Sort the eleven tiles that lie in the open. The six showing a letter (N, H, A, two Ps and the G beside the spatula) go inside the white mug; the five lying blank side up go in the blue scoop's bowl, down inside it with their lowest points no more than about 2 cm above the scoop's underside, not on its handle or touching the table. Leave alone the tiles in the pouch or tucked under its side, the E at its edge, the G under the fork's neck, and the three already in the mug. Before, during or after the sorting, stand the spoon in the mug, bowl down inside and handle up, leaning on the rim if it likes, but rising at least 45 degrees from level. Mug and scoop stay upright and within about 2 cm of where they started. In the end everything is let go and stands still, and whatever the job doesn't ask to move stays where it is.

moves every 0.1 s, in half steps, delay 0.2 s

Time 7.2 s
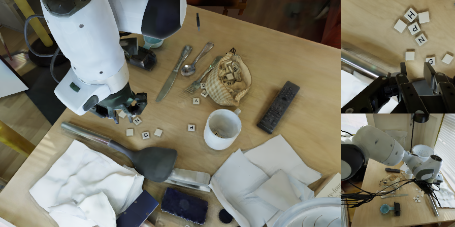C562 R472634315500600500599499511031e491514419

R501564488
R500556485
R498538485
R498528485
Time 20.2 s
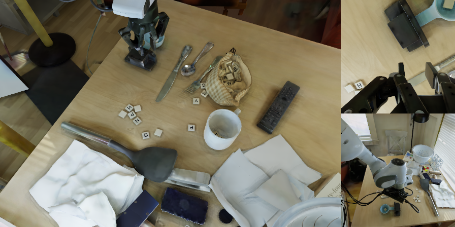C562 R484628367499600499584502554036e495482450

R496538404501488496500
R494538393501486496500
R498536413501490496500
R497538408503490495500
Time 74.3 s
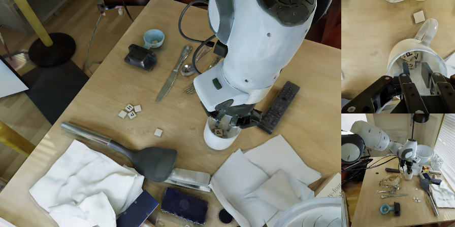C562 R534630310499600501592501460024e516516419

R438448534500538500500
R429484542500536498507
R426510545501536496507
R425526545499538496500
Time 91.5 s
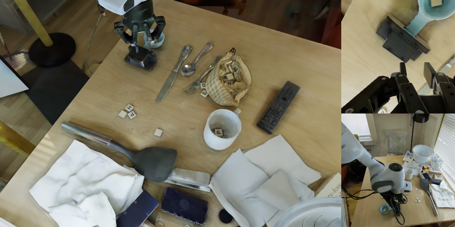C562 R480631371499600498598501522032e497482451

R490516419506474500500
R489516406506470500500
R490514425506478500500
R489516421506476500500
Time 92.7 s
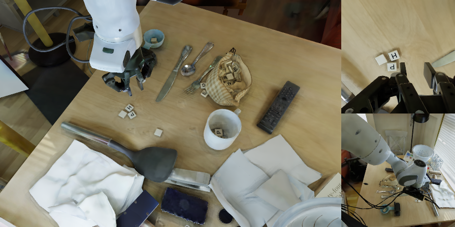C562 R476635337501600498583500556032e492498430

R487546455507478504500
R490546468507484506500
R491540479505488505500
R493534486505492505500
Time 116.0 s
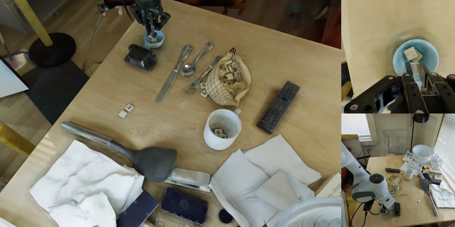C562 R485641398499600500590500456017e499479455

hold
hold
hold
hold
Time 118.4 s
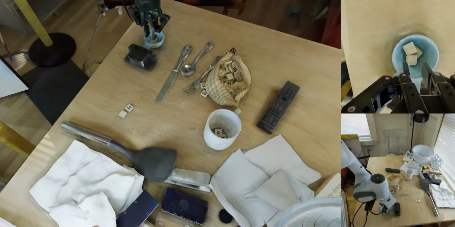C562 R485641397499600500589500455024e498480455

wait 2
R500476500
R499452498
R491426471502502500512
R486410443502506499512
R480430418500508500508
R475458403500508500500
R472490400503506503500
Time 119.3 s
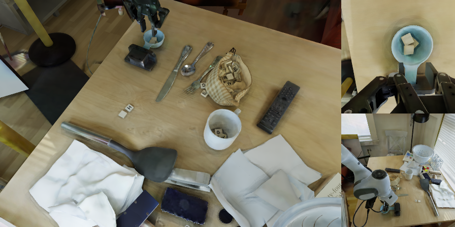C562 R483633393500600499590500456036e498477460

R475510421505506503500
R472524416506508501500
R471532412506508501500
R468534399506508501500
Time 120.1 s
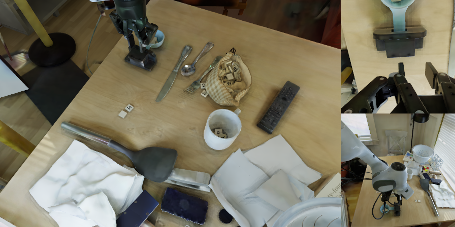C562 R477628370499600498587500451036e498481451

R481532413
R480534410504502499500
R481536406
R479536398505504497500
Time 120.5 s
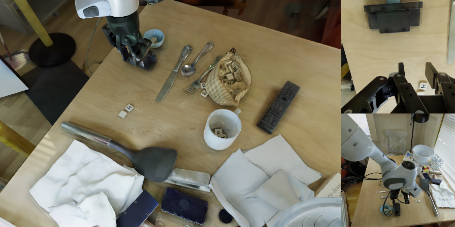C562 R473629358499600499587500451036e498486443

R484534411
R482540409
R483544405
R482546400502502499500
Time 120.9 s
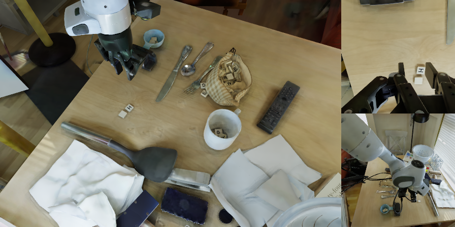C562 R470630347499600499586501449036e497492436

R485562405
R488574418503504497500
R493574438
R497576454
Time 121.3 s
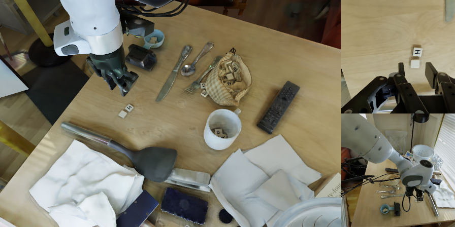C562 R466632335498600499586501449036e496499429

R503574466
R506564475
R509560482
R508554485
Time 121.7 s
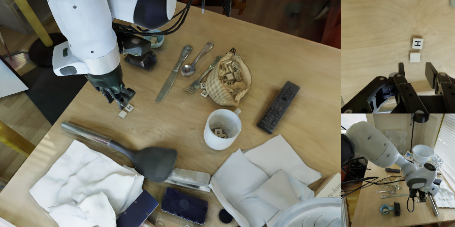C562 R465639330499600499585501448036e495506423

R507550487
R507550487
R507550487
R509546488
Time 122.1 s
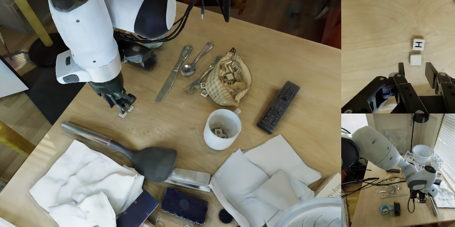C562 R465643329499600500585501448036e494510421

R509544488
R507542487
R507538487
R507536487
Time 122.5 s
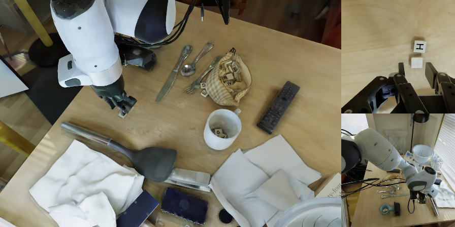C562 R465646329499600501585501448036e494511420

R507534487
R508532485
R505528489
R502520490
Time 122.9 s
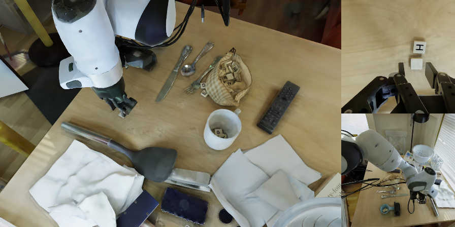C562 R465647329500600501585501447036e494512420

R501510494
hold
R500494500
R500494502
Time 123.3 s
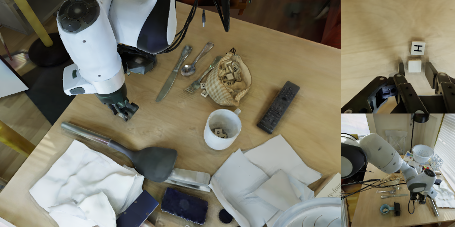C562 R466651327500600500585500447036e494515418

R501494504
R500496506
R502496507
R502496507
R502496507
R502496507
R502496507
R502496507
R502496507
R503496505
R501498504
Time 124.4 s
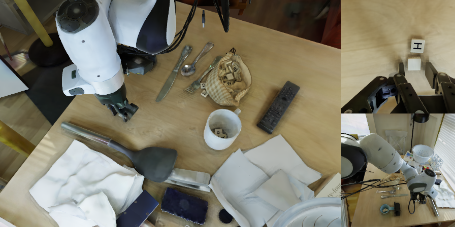C562 R465651327500600500585500447036e494515418

hold
hold
hold
hold
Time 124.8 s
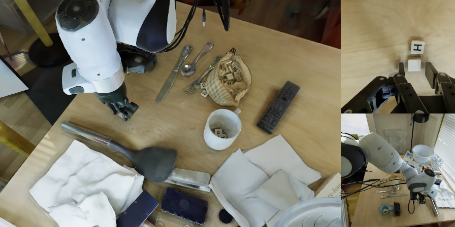C562 R466650328500600500585500447036e494515418

hold
R500502498
R500504498
R500504498500500502465
R500504500500500502465
R500504500500500502468
R499504498500500502477
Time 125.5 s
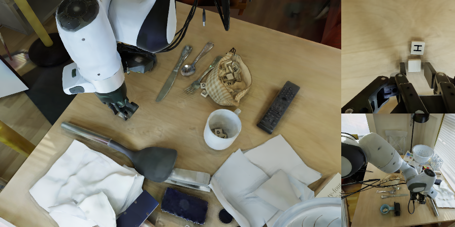C562 R466650328500600500585500447028e494515418

R499504498500500502484
R499504498500500502484
R499504498500500502484
R499504498
R499504498
R499504498
R496504499
R496480499
R496456499
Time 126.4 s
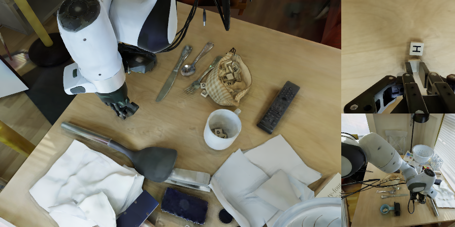C562 R466650328500600500585500448017e494514419

R498416510
R503382521
R513388555
R521406586506502500490
R527432610506504500490
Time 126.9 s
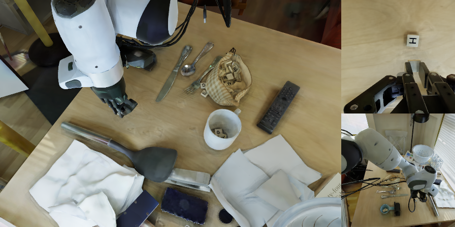C562 R466642326499600498585499448017e495510421

R521456596506504500490
R521470596504504501490
R521476596
R523480603
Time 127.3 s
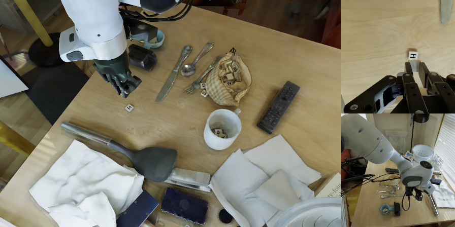C562 R470634337501600500585499447017e497499429

R519480585
R521478586
R521474588500504502490
R523474597
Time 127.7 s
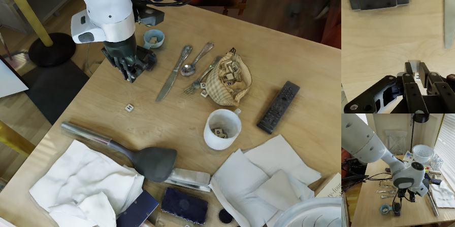C562 R473634349501600500585500447017e498493435

R518476581
R520474584
R521474586500506502490
R524474593499506504490
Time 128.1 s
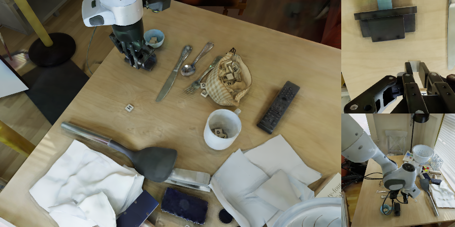C562 R477633361501600501585500447017e499487442

R518476575
R519474577
R521474580
R522474590
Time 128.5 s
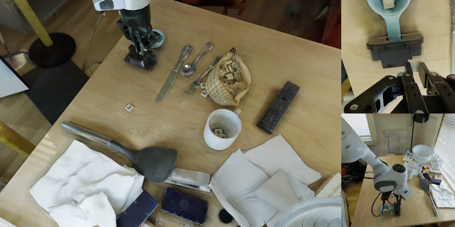C562 R480633373500600502584501446017e499483449

R518476573
R520478575
R522482576496504499490
R521486578496506499490
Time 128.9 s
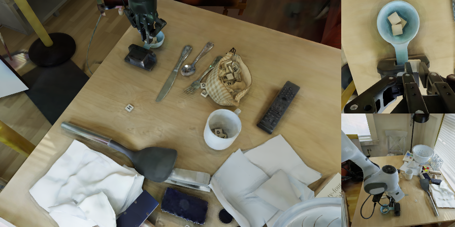C562 R483632385499600502584502446017e499479456

R519500569496506499490
R515508553
R510514540
R505508520
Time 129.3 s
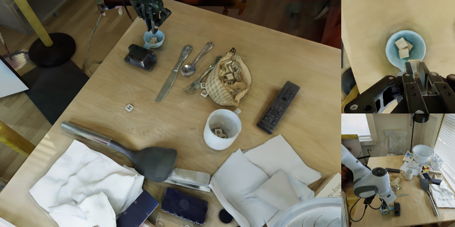C562 R487633396500600502583501445017e498476462

R502510507
R500514498
R501516494
R501520494
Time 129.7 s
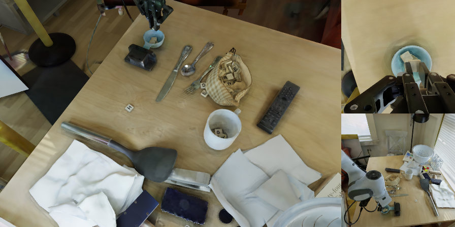C562 R488636402500600501583501445017e499476462

R500516492
R498516491
R497516489
R495516488
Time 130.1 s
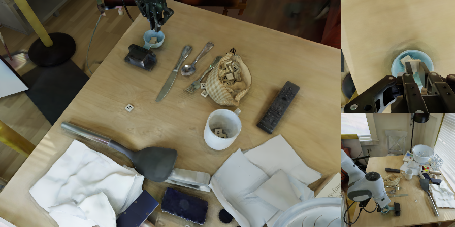C562 R488639403500600501582501443017e499477460

R495514488
R493508488
R493504486
R494500484
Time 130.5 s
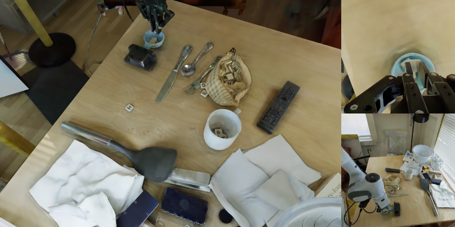C562 R489641403499600501582501443017e500478457

R494498484
R494498484
R494498484
R495498486
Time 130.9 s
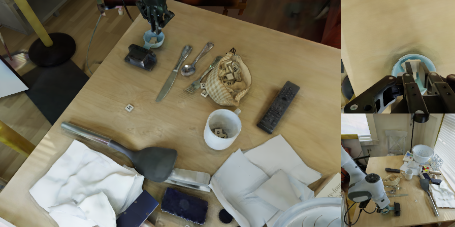C562 R489641403500600501582501443017e500479456

R498500491
hold
hold
R501502502
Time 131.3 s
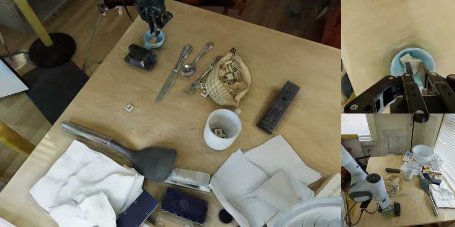C562 R488641401500600499582500443017e499479456

hold
hold
hold
hold
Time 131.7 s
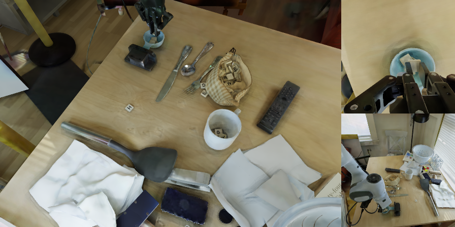C562 R488641401500600500582500443017e500479456

hold
hold
R501498502500500500514
R501498502500500500508
R501498502500500500508
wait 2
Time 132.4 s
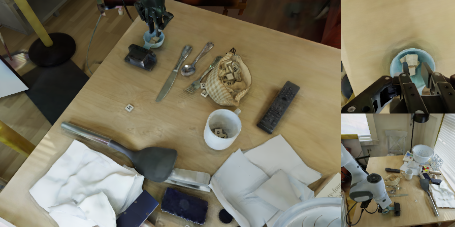C562 R488641401500600500582500443024e500479455

hold
hold
hold
hold
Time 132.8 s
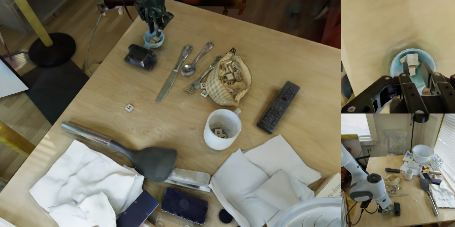C562 R488642401500600500582500443024e500479456

hold
R500474500
R500450498
R493426471500500500512
R488408443498504500512
R480428418498504501508
R474458407
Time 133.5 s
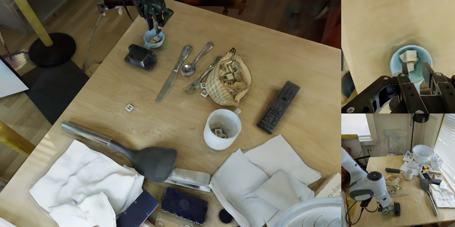C562 R488636400500600501583501445032e499477460

R470488401
R474508425503504505500
R471522420503504503500
R470530416503504503500
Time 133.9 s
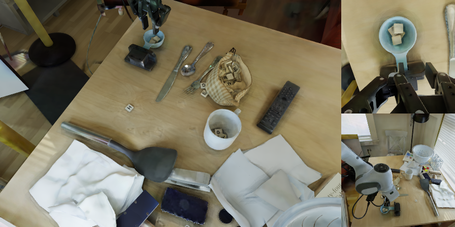C562 R485627388501600499583499444036e498476464

R467530403
R471530418
R472530414
R473532411
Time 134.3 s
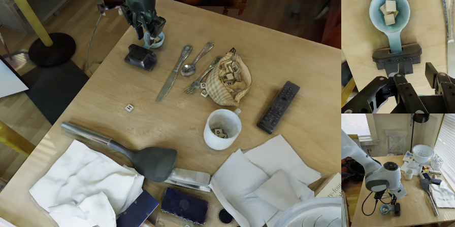C562 R482628377500600499582499442036e499479456

R472532400502502499500
R476530415
R475532413
R476534409
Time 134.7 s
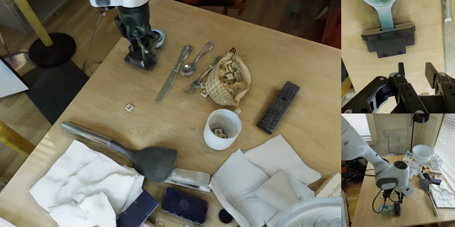C562 R479629365500600499581500442036e500483448

R474534400
R478534416
R477540414
R477544412502502500500
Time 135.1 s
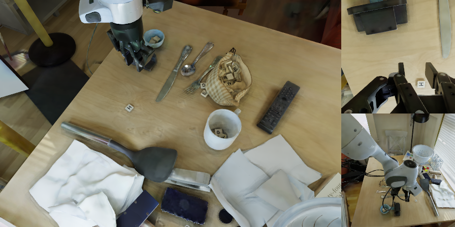C562 R476630354500600499581500441036e499488441

R478546410
R480562416
R483574428
R487572447
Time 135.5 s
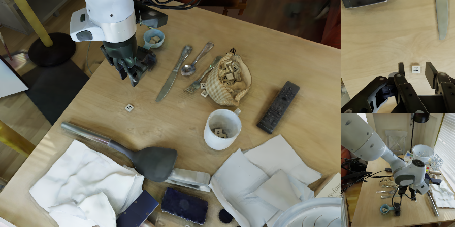C562 R473632343499600499581500441036e499494434

R492574461
R495570472
R497560479
R498556483
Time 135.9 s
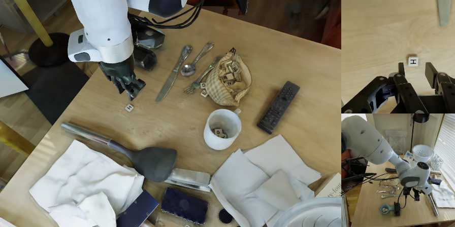C562 R471638337499600500580501441036e498501427

R498550485
R497548487
R499546489
R499548489
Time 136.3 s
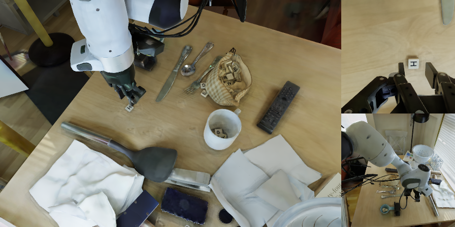C562 R471643336499600501580502440036e498505424

R499542489
R499542489
R497542487
R497538487
